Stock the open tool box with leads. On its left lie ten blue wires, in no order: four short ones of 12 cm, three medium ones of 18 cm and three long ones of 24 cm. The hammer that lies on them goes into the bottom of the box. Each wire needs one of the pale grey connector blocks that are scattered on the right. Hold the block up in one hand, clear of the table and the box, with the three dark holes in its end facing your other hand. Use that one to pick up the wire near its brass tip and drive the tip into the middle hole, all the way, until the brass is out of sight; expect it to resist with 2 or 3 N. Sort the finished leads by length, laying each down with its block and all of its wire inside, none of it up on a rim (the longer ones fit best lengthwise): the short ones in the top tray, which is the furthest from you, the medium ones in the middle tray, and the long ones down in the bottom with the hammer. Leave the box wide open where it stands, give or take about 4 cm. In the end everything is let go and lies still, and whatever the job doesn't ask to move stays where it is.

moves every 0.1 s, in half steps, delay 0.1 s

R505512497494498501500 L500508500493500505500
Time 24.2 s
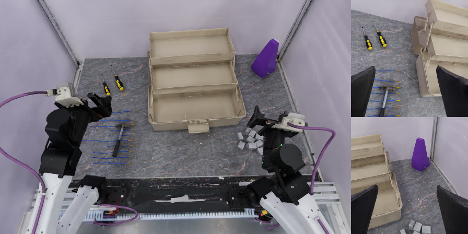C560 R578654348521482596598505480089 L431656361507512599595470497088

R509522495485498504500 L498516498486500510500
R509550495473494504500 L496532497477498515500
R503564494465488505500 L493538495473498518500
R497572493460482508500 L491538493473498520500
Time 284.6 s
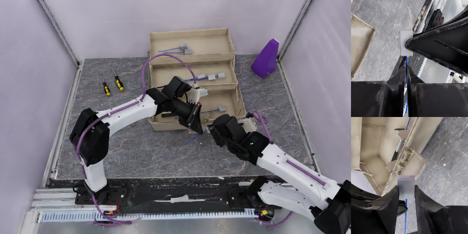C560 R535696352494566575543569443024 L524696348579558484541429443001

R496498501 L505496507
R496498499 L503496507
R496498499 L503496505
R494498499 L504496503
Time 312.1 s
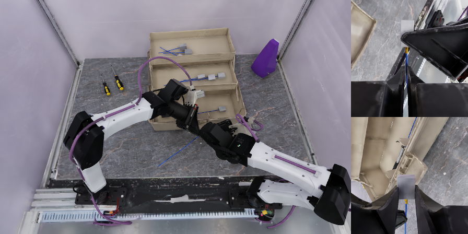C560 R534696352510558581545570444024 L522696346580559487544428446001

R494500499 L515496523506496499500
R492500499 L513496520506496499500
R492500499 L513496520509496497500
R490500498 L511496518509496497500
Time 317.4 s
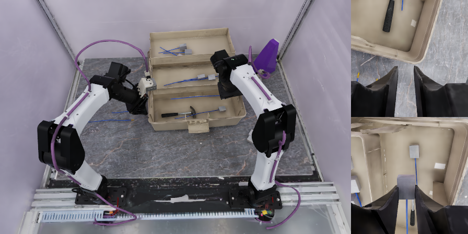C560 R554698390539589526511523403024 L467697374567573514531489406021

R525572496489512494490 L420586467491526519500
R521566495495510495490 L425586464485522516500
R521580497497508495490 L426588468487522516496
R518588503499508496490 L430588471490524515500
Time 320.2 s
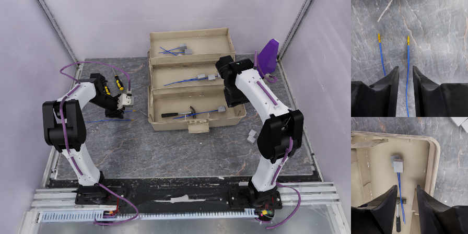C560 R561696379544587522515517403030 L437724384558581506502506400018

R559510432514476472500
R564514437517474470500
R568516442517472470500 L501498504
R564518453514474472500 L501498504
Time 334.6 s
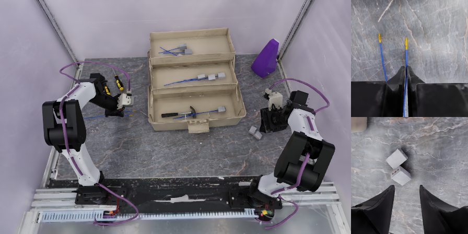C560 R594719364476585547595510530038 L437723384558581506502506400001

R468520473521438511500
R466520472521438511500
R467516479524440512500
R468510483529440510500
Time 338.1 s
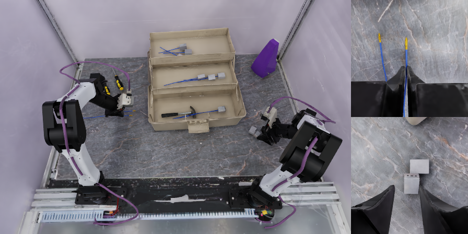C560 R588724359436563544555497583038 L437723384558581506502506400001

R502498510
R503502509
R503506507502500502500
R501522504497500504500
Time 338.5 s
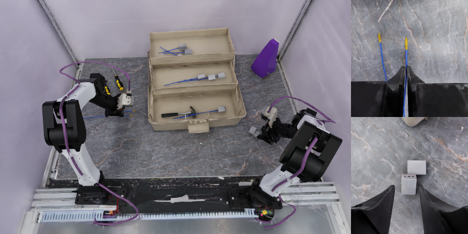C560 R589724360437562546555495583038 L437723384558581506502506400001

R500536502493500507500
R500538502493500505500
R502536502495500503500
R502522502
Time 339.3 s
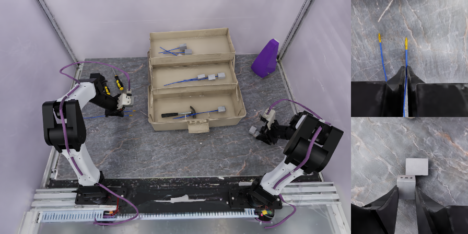C560 R589731361435562544556500583024 L437723384558581506502506400001

R500502500498500500478
R502502500498500500478
R502502500498500500478
hold
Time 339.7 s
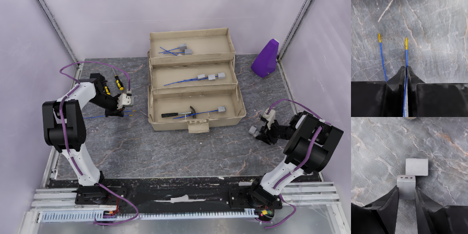C560 R589731361434561544556500583024 L437723384558581506502506400001

hold
R502490498501500496490
R504480499503500494490
R502454498507500491490
R502428498512500488490
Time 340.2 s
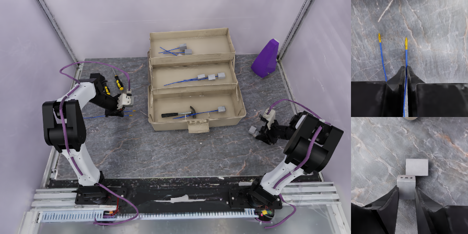C560 R589731361434561544556500583024 L437723384558581506502506400001

R502424498514500486490
R504434499512500488490
R504460499505500493490
R502478498
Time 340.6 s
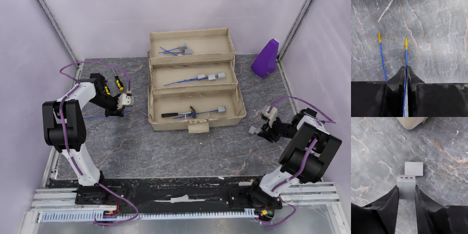C560 R589723361437561548555493583024 L437723384558581506502506400001

R504480501
R508480503503500494490
R507480505503500494490
R509480505505500495490
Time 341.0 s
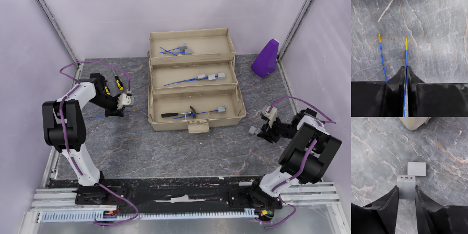C560 R588722360436561547555494583024 L437723384558581506502506400001

R507482505505500495490
R506488503503500494490
R502494500
hold
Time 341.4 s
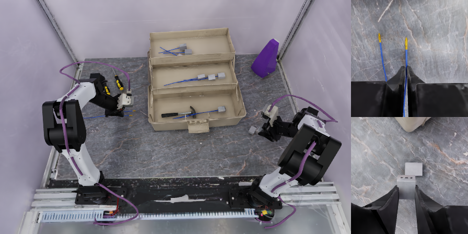C560 R589720361437561548555492583024 L437723384558581506502506400001

hold
hold
hold
R479498495509494497490 L519488481498492498500
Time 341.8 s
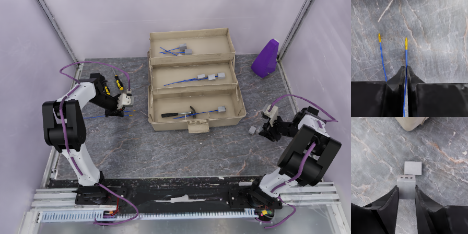C560 R589720361438562548555491583024 L437723384558581506502506400001

R457496487515488494490 L536474461497484495500
R452496484517488493490 L539468455499482494500
R440496483522484491490 L547438461505474493500
R442494485526486492490 L547422471509468491500
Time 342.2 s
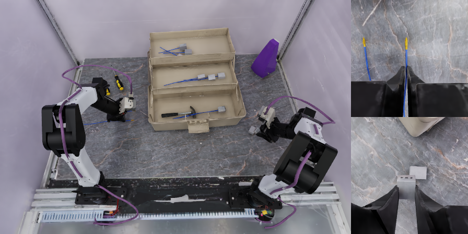C560 R585718359438562549552485584024 L441723377558581505507502400001

R441494487526486492490 L545424469505464491500
R439490487528486488490 L550424465504464488500
R439488491528484486490 L550428463500462488500
R443492489526486488490 L549438461498462488500
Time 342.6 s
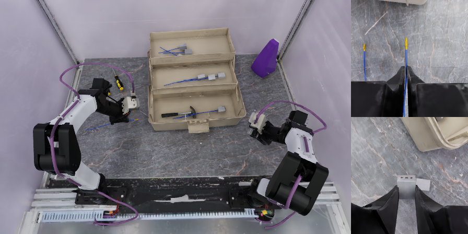C560 R576715356439560552542469585024 L447713371560579516519505402001

R445494490524486486490 L554440462492464487500
R447496492523488485490 L558446462488464486500
R447498492521488485490 L558450464486466486500
R450494494521486483490 L564454465484468485500
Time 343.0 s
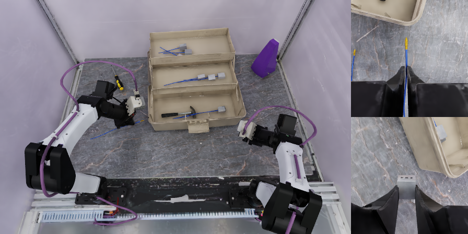C560 R566711354438557554529453583024 L456705363562576521531500405001

R452494499519486483490 L567452470482470483500
R459496502515488482490 L564456477484474483500
R459492506515488482490 L568454482483476481500
R460486508517488482490 L573448487483478481500
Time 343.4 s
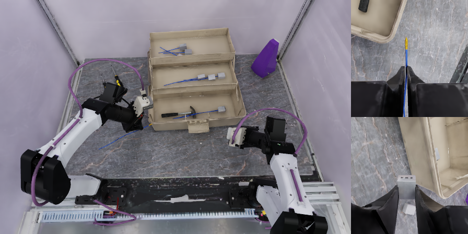C560 R557707352437557553514441580024 L466701356564574517539487409001

R458478512519486481490 L583450484479480479500
R457470516521484479490 L592452484475484478500
R455472517518482476490 L595460484471484477500
R455472519516480476490 L598466481465486476500
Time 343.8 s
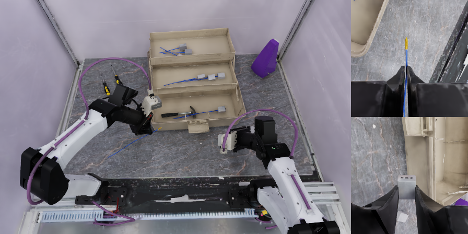C560 R549705350436560549498436577024 L477699349568573511543472414001

R455474519516478476490 L603466477465488474500
R455480515514476476490 L605462476465490474500
R455484513512474476490 L607460476465490474500
R453480513514472476490 L609458478465492474500
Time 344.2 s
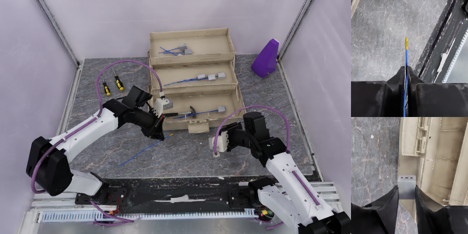C560 R541700350436563544481432571024 L489700343571570499545454424001

R455478513515474480490 L610458481465492474500
R460480512515476482490 L614456483465492474500
R474490512512484488490 L590456496477494476500
R482488513511490492490 L585456511485494479500
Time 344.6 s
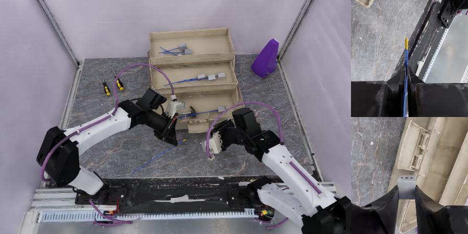C560 R534698350437568537465432564024 L501700337574566487544437436001

R488494512509494495490 L577456524493494481500
R486494512507494495490 L580458531497496481500
R486494512507494497490 L573462525497498483500
R486492512505494497490 L563464522498498486500
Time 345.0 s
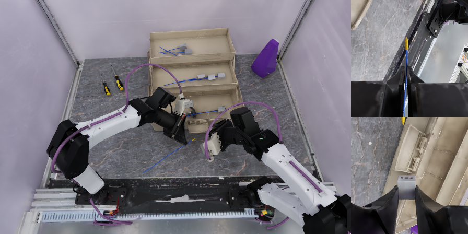C560 R533698350437569536461432561024 L510700338577562484544431442001

R488494512504496499490 L553464524502498486500
R490494511 L545464525504498486500
R490496511 L541464524506498487500
R490496511 L539466524506498487500
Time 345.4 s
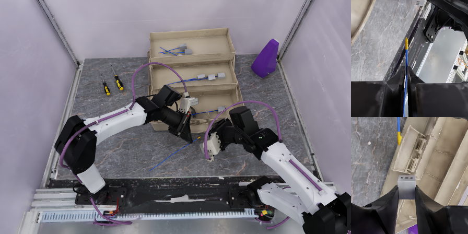C560 R533697350437569536459432561024 L515699340577561483544430444001

R490496511 L535466524508498489500
R490496511 L533468525508500489500
R492494511506498501490 L529468525508500489500
R494490511508500503490 L523470522507498491500
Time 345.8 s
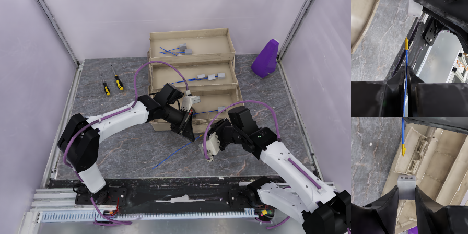C560 R532698350438570534458433561024 L517699342578561484544429444001

R495490509506500503490 L518472517507498491500
R497492508 L518472517507498491500
R500496502 L518472517507498491500
R500500500 L518472517507498491500
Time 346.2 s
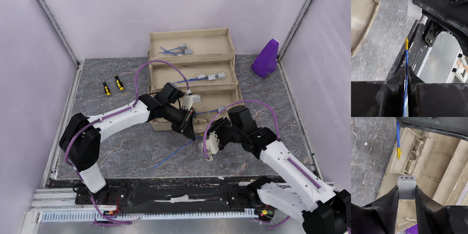C560 R532697351437569536458431559024 L517699343578561484544429444001

L518472517507498491500
L516474517507498491500
L512480512505500493500
L507490507
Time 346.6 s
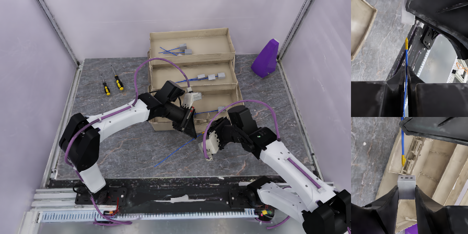C560 R532696351437568537459430559024 L519696344579559486542430443001

L504496503
hold
hold
hold
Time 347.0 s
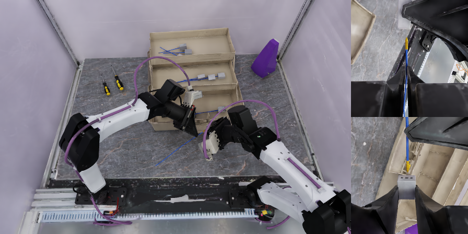C560 R532696351437568537459430559024 L519695345580558487541430442001

hold
L500504500
L504504503
L505502505
L509500505
L507496505
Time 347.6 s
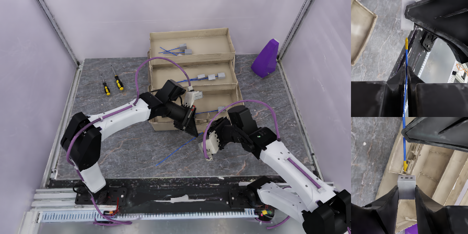C560 R532696351437568537459430559024 L520696345580558486541430442001

L504494503
L502494500
L500496500
L500496498
L500496500
L502496498
L500496500
hold
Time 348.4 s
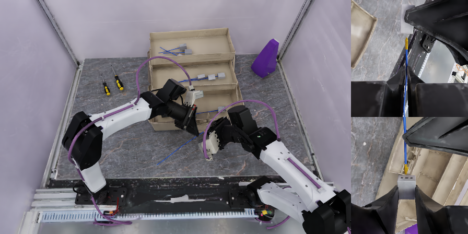C560 R532696351437568537459430559024 L521696346580558486541429442001

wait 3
R497502495500498500490
R491502493500496500490
R487502490500494500490
R484502487500492500490
R487502490500494500490 L504500501
